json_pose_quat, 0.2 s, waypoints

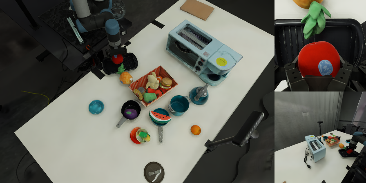R 355 -40 84, 0 0 -100, -57 -82 0, 68. Camera 963 -518 1066, -30 34 -89, 75 67 0
{"arm": {"position": [0.355, -0.040, 0.084], "rotation": [0.002, -0.955, 0.298, 0.002], "gripper": 0.068}}

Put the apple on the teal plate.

{"arm": {"position": [0.357, -0.041, 0.108], "rotation": [0.001, -0.955, 0.298, -0.001], "gripper": 0.027}}
